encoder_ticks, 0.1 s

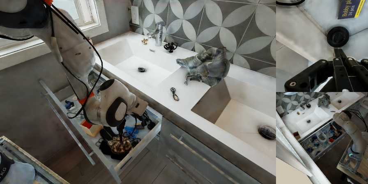R joints 3 52 -34 -131 -17 203 58, 497 -314 -187, 28 -42 -86, 81 58 -1, 0. Camera 106 -475 434, 63 36 -69, 46 -89 -5
2087,2641,1666,563,1860,4355,2709,0

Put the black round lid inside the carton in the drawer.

2045,2699,1696,627,1860,4359,2714,0
